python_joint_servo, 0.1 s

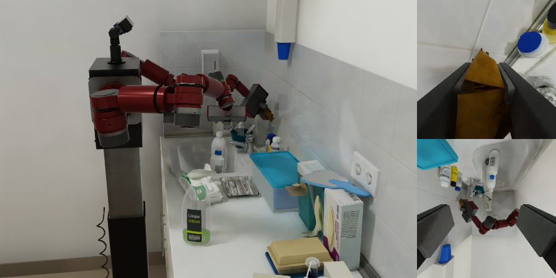R joints 7 58 157 93 152 -21 -65, 438 -123 335, 17 85 -50, -98 19 0, 78. L joints -150 -101 151 -45 -3 72 4, 708 259 237, 69 20 -70, -58 -43 -69, 23. Camera 138 -1767 859, 13 93 -34, 99 -13 0
right.servo_j([0.119, 1.007, 2.741, 1.619, 2.648, -0.369, -1.139])
right.gripper.move(0.078)
left.servo_j([-2.620, -1.756, 2.638, -0.787, -0.053, 1.249, 0.077])
left.gripper.move(0.023)

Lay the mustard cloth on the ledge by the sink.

left.servo_j([-2.549, -1.787, 2.580, -0.749, 0.061, 1.220, 0.115])
left.gripper.move(0.000)
